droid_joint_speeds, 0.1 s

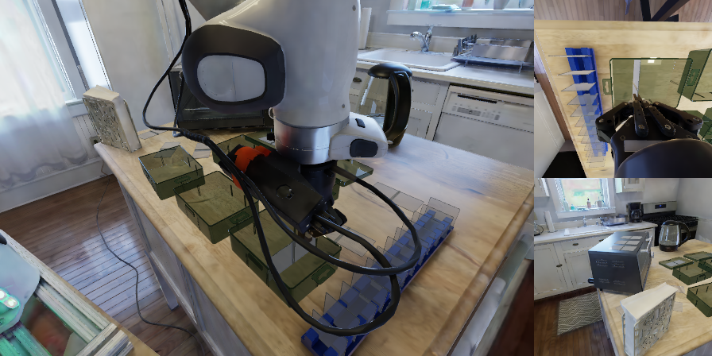R joints -26 17 -29 -131 20 145 -50, 316 -433 56, 7 2 -100, 32 95 4, 2. Camera 9 -560 384, 71 45 -54, 52 -85 -4

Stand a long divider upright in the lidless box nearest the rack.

[-0.02, 0.04, 0.03, 0.00, 0.04, 0.03, -0.03, 1.00]
